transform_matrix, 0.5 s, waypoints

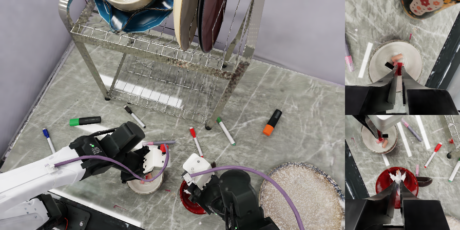R 214 -62 131, 25 68 -68, 94 -35 0, 11. L 196 91 54, 0 -62 -79, -89 -36 28, 11. Camera 169 -9 760, 32 11 -94, 33 -94 0
right matrix: 0.240 0.937 0.254 0.214 0.641 -0.350 0.683 -0.062 0.729 -0.001 -0.684 0.131; gripper: 0.011
left matrix: 0.451 -0.893 0.003 0.196 -0.700 -0.356 -0.619 0.091 0.553 0.277 -0.785 0.054; gripper: 0.011

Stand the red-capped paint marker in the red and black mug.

right matrix: 0.190 0.956 0.225 0.211 0.573 -0.294 0.765 -0.054 0.797 -0.016 -0.603 0.116; gripper: 0.000
left matrix: 0.445 -0.896 0.011 0.201 -0.710 -0.360 -0.606 0.088 0.546 0.262 -0.796 0.044; gripper: 0.000
